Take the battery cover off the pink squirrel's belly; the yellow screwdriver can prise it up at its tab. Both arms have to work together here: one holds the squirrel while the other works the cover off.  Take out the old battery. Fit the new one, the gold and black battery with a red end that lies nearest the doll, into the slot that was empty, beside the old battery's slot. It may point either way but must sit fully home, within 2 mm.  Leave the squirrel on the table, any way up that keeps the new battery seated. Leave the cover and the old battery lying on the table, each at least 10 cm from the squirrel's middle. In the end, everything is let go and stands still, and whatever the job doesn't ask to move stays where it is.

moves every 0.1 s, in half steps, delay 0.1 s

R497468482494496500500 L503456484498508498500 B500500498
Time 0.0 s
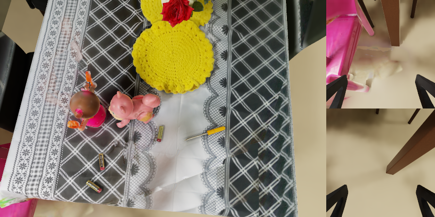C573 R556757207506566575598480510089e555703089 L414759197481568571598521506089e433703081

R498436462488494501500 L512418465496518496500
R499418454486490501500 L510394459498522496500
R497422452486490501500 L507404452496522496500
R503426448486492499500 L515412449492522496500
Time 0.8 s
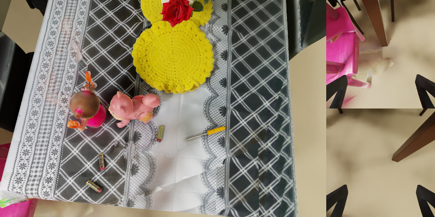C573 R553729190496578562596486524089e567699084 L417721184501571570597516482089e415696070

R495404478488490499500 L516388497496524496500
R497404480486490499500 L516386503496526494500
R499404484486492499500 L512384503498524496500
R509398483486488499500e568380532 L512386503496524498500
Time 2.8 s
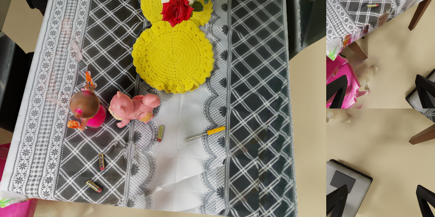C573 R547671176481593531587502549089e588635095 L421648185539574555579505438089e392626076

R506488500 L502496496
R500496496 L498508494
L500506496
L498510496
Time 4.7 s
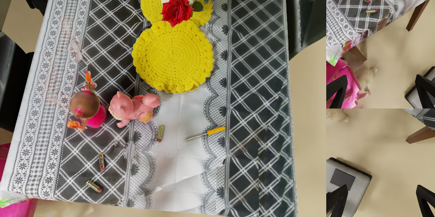C573 R550668180483594530588500548089e589630100 L424646190540574554577504437089e393620081

B518492501
B518492501
B518491501
B518491502
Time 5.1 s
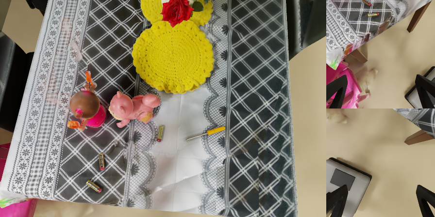C573 R551668185483594530588500548089e591630105 L425646194540574554578504437089e395620085

B518491502
B518491502
B518491501
B518491501
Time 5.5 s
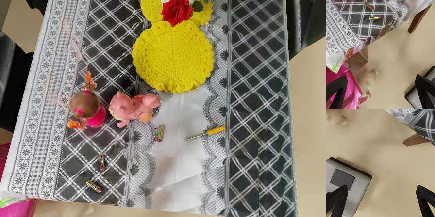C573 R553668190483594530588500548089e593630110 L427646199540574554578504437089e397620090

B518491501
B518492502
B518492502
B518492502
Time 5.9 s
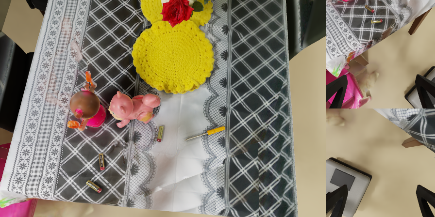C573 R554668195483594530587500548089e594630115 L428646203540574554578504437089e399620094

B518491501
B518491501
B518491501
B518491502
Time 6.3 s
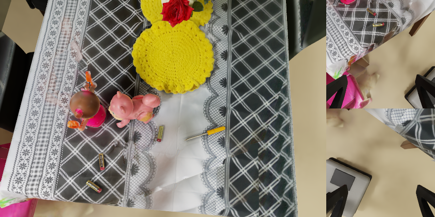C573 R556668200483594530587500549089e596630120 L429646208540574554578504438089e400620099

B517491502
B517491502
B517492501
B518492501
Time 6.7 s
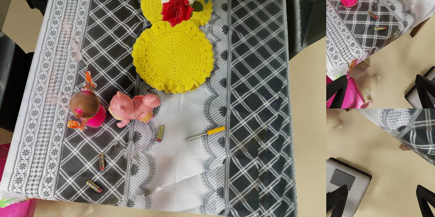C573 R557668205483594530587500549089e598630125 L431646212540574554578504438089e402620103

B518492501
B518491501
B518491502
B518491502
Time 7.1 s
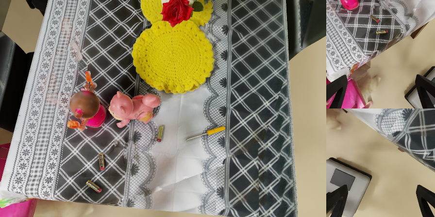C573 R559668210483594530587500549089e599630130 L432646217539574554578504438089e404620108

B518491502
B518491501
B518491501
B518492501
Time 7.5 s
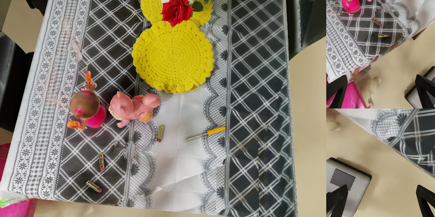C573 R560668214483594530587500549089e601630135 L433646221539574554579504438089e405620112

B518492502
B518492502
B518491502
B518491501
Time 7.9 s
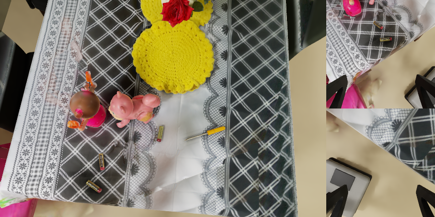C573 R561668219483594530587500550089e602630140 L435646226539574554579504438089e407620117

B518491501
B518491501
B518491502
B518491502
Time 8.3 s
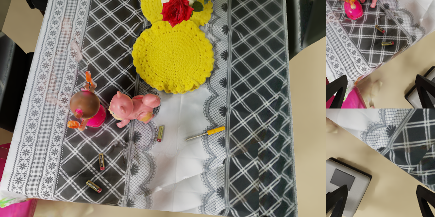C573 R563668224482594530587500550089e604630145 L436646231539574555579504439089e408620121

B518492501
B518492501
B517492501
B517491502
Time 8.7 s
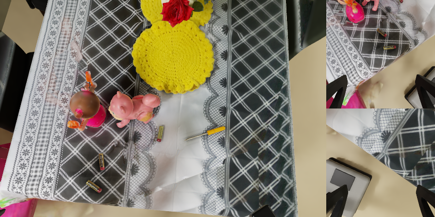C573 R564668229482594530587500550089e605630150 L437646235539574555579504439089e410620126

B517491502
B518491502
B518491501
B518491501
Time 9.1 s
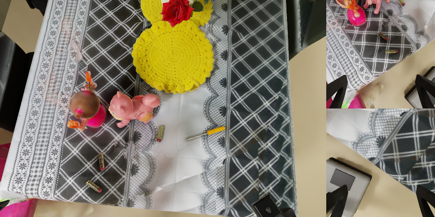C573 R565668234482594530586500550089e607630155 L439646239539574555579504439089e412620130

B518491501
B518492502
B518492502
B518492502
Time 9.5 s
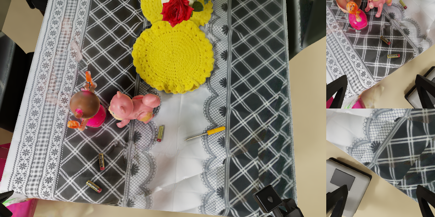C573 R566668239482594530586500551089e609630160 L440646244539574555579504439089e413620134

B518491501
B518491501
B518491501
B518491502
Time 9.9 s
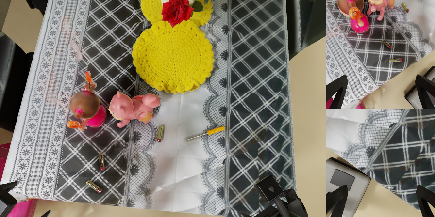C573 R568668244482594530586500551089e610630165 L441646249538574555580504440089e415620139

B518491502
B518491502
B518491501
B518492501
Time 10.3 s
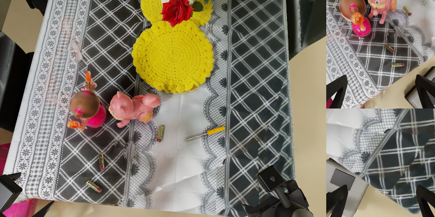C573 R569668249482594530586500551089e611630170 L442646253538574555580504440089e416620143

B518492501
B517492501
B517491502
B517491502
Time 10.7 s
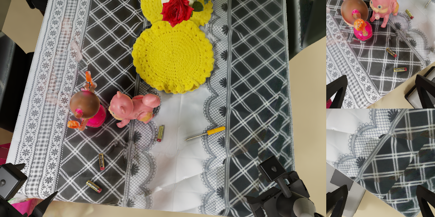C573 R570668254482594530586500551089e613630175 L444646258538574555580504440089e418620148

B518491502
B518491501
B518491501
B518491501
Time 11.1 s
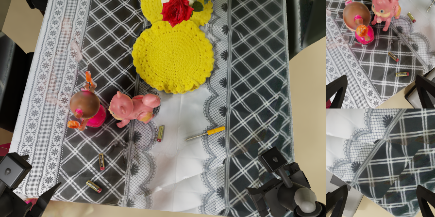C573 R571668259482594529586500552089e614630180 L445646262538574555580504440089e419620152

B518491502
B518492502
B518492502
B518492501
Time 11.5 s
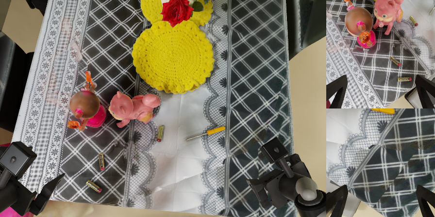C573 R573668264482594529586500552089e616630185 L446646267538574555580504440089e421620157

B518491501
B518491501
B518491502
B518491502
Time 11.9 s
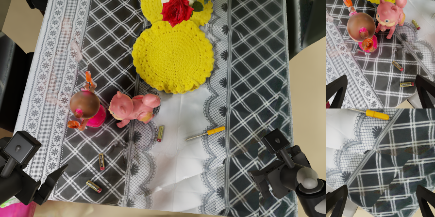C573 R574668268482594529585500552089e617630190 L447646272538574556580504441089e422620161

B518491502
B518491501
B517491501
B517492501
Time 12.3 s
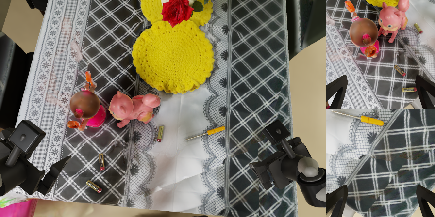C573 R575668273482594529585500552089e619630196 L448646276537574556581504441089e424620166

B517492501
B518492502
B518491502
B518491502
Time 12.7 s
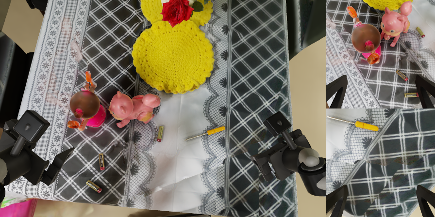C573 R576668278482594529585500552089e620630200 L450646281537574556581504441089e425620170

B518491502
B518491501
B518491501
B518491501
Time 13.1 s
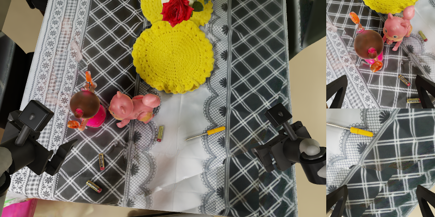C573 R577668283481594529585500553089e621630206 L451646285537574556581504441089e427620175

B518491502
B518492502
B518492502
B518492502
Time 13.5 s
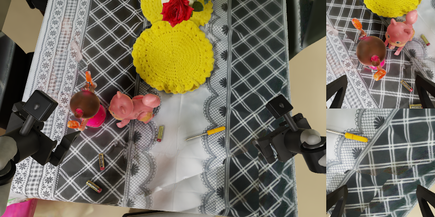C573 R579668288481594529585500553089e623630211 L452646290537574556581504442089e428620179

B518491501
B513493501
B509495500
B504497500
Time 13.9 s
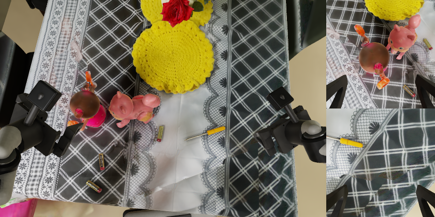C573 R580668293481594529585500553089e624629215 L453646294537574556581504442089e430619184

hold
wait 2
R491508509502484504500 L521504509493508507500
R480516516503468508500 L540508517488514517500
R491510521505462505490 L545498526487518523495
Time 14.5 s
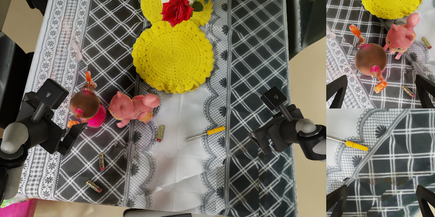C573 R575671293475593526580505560089e626625217 L457649295537578551579503438089e430617187

R495504528509464505491 L538486533491516523495
R481512520505464509490 L542482535491516521494
R480516518503462508495 L551490531488518519500
R482516518505462509491 L551490531488518519495
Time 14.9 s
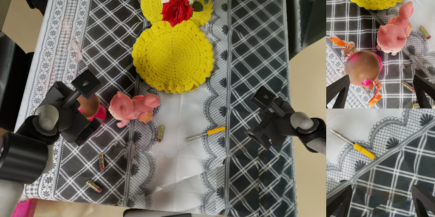C573 R571676298462590520558506581074e630611219 L466652299528589536568507427082e433607200

R477510521507462509495 L552486535492518519500
R478516517505462511492 L554490533490518519500
R476518517503462510495 L557494531488518519500
R468518514503460510492 L557494531487518521494
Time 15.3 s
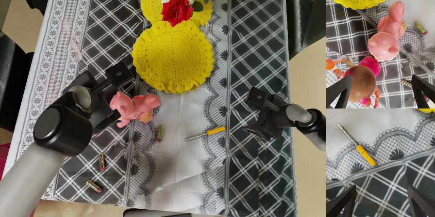C573 R569679301453587514537506593065e629610220 L474653303520595525559508420078e439600211

R468516514503460510495 L559492532489518521494
R470516514502462512491 L559494530490518519494
R470518514502462512494 L559496530488520519500
R468518516505460511492 L561498530488522519500
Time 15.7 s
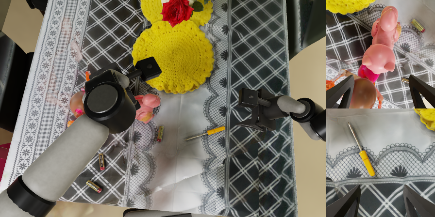C573 R564683304444583501510506599054e624615224 L484655307509599513548507413071e451594223

R468516516505460511495 L563496530487522521500
R467510520504462513492 L565496528487520521494
R472508517505464511495 L561498526488518519494
R479504509503476506500 L546496518493514511500
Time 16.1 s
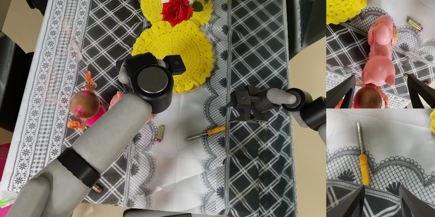C573 R559688307440579487482503598043e616621229 L493657312495600502536503407066e465590232

R491496493501488504500 L529506510497508506500
R506490481502494502500 L513514506500504504500
R509492477502494502500 L505520505498504504500e523494507
R515498478 L512518503498504504500e525492507
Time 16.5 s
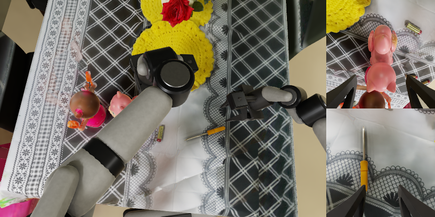C573 R556687306439577483474501596042e614623231 L498659314491600499532502405064e473589236

R511500479500496502500 L515510508
R506498481 L515502510502504500500
R506498483500496500500 L509506509
R506498483e513484496 L507508507502504502500
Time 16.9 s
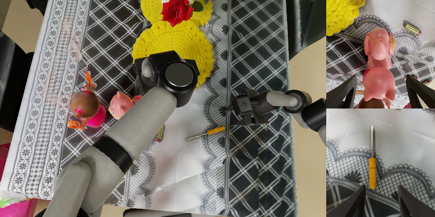C573 R558687302439577482472501596042e617622229 L499662313489599496530500405064e476589237

R504498482500496500500 L509510507
R505496491 L509504507
R502492500 L505500507e512492501
R500494502 L501498506e510490501
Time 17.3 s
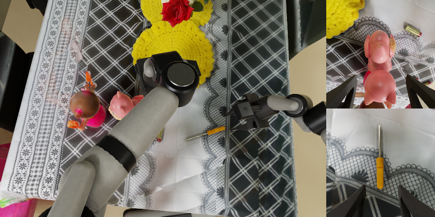C573 R559688300440577480470502595042e618621228 L500664314489599496529500404064e477590237

R498494502 L503494504
R500494502 L507494505
R500494502 L505496505
L506498503
